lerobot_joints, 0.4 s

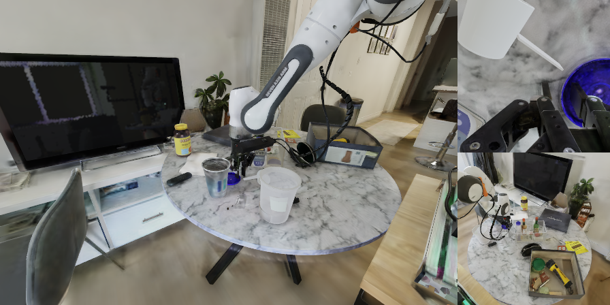R joints 7 51 10 -98 -15 148 35, 615 183 15, -3 0 -100, 18 98 -1, 28. Camera 146 637 430, 69 -58 -43, -64 -77 0
{"j1.pos": 6.7, "j2.pos": 50.7, "j3.pos": 9.9, "j4.pos": -98.4, "j5.pos": -14.6, "j6.pos": 148.0, "j7.pos": 35.3, "grip.pos": 32}

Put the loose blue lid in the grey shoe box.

{"j1.pos": 7.8, "j2.pos": 51.0, "j3.pos": 8.9, "j4.pos": -98.5, "j5.pos": -15.0, "j6.pos": 149.9, "j7.pos": 36.0, "grip.pos": 32}
